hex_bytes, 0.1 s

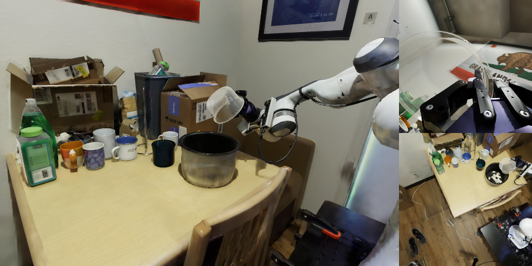R 120 125 848, -74 -59 -32, 28 -70 65, 8. Camera 456, 2 33 94, 100 -6 0

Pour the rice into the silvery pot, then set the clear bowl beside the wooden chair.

8068087FE7EF8117FCFFF
